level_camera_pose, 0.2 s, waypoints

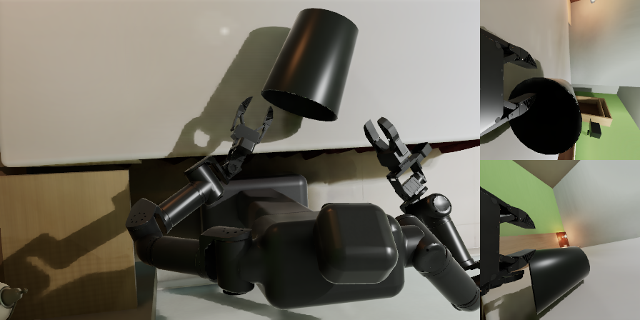R 613 1266 24, -55 -3 83, -25 96 -13, 51. L 295 1415 87, 44 16 88, 90 -2 -44, 62. Camera 2147, 16 99 -7, 99 -16 0
R653816256445497583475596487051 L574854272544516588590498456062

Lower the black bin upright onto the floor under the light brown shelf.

R653816256445497583476596487052 L575854275545516588589499455061
